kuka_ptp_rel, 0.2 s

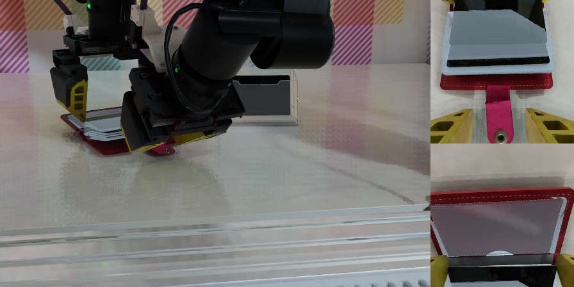R joints 51 151 140 -77 2 27, 329 86 28, 4 1 -100, 41 -91 1, 84. L joints -71 117 67 -44 -45 -95, 219 36 19, 64 29 -71, 40 -92 -1, 40. Camera -373 65 197, 94 -14 -30, -14 -99 0

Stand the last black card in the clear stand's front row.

R: GRIP(79.6)
L: PTP_REL {A1 0.02, A2 0.30, A3 -0.24, A4 0.55, A5 0.01, A6 0.03}
L: GRIP(39.7)
